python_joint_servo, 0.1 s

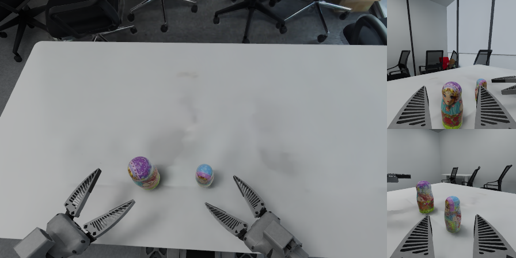R joints -120 -16 4 -125 6 4 36, 352 -61 88, 70 67 -24, 69 -72 0, 99. L joints 129 22 -23 -120 -30 -18 -44, 344 219 164, 80 -60 -10, -60 -80 0, 114. Camera 228 -6 745, 44 4 -90, 3 -100 -3
right.servo_j([-2.100, -0.284, 0.070, -2.189, 0.097, 0.069, 0.627])
right.gripper.move(0.099)
left.servo_j([2.250, 0.379, -0.409, -2.094, -0.518, -0.314, -0.765])
left.gripper.move(0.114)

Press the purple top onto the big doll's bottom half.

finish()
